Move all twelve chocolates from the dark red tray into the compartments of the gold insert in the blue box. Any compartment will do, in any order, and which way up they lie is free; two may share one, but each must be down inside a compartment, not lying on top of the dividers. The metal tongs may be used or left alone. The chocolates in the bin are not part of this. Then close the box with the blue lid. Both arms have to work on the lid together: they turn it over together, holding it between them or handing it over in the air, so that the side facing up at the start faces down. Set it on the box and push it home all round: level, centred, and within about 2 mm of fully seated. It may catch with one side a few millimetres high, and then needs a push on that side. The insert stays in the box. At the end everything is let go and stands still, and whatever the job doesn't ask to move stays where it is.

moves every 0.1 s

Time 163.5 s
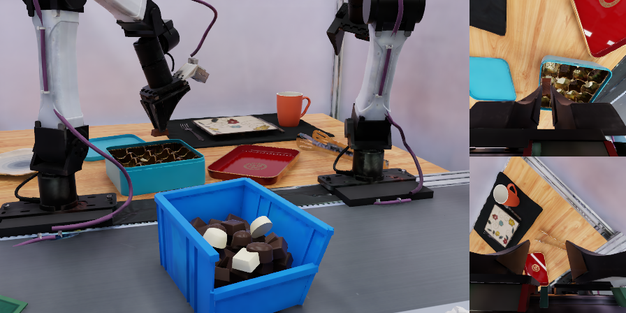C516 R577523562521574564583521448085 L459563527528594519556500417019

L481498480500513498490
L484500481499512497490
L482503479498511498490
L485502481498509498490
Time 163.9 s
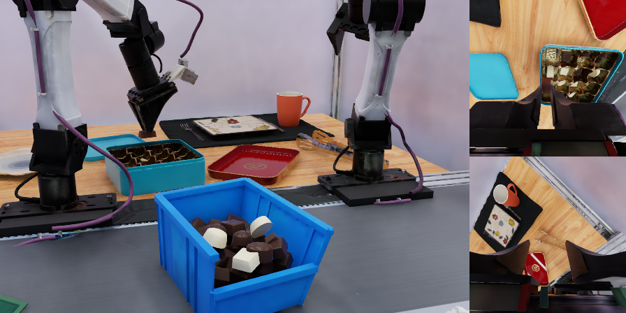C516 R577523562521574564583521448085 L451563523530594517548501412019

L490502483499507498490
L494503485499505497490
L495505485499504497490
L495505488499503497490
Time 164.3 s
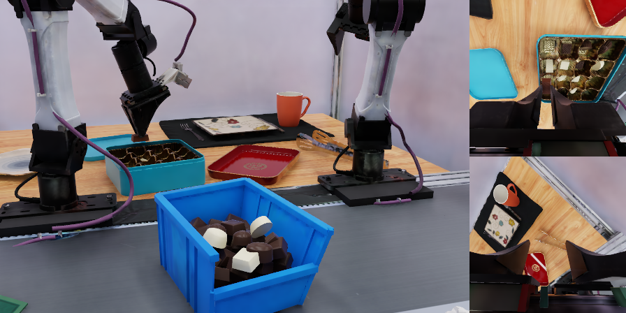C516 R577523562521574564583521448085 L448565521530594515545500411019

L497504490500502497490
L497504492501502497490
L498503492501502496490
L500501493501502496490
